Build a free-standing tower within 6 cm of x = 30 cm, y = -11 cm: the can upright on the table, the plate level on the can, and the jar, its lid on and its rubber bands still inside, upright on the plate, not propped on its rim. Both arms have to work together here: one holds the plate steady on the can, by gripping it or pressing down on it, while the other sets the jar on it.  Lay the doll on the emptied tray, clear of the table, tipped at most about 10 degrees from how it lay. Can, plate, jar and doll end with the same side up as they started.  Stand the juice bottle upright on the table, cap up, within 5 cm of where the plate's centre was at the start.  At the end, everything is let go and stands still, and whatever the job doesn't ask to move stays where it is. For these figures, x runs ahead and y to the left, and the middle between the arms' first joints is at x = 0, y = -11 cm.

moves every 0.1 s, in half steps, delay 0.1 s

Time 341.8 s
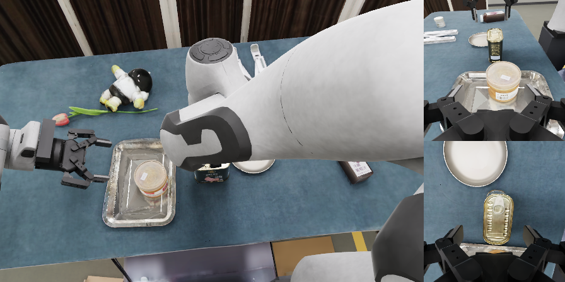C561 R499673341500600499515499401085e546537263 L437675335586550510509504400085e422544275

L485504464492504497500
L487504469492502497500
L492504479
L499504488
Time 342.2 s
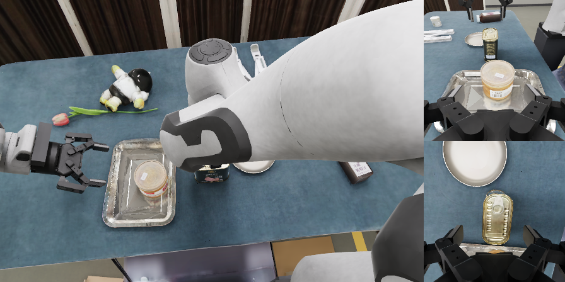C561 R499673341500600499515499401085e546537263 L435675331587549507507502400085e422544275

L503502494
L504500496
L504498498
L504498500
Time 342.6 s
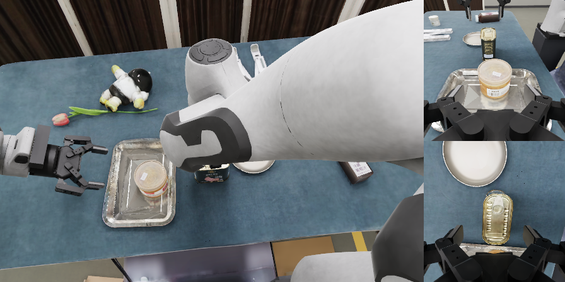C561 R499673341500600499515499401085e546537263 L435676330587549506507500400085e421544276

L504498500
L504498500
L504498500
L504498500
L504498500
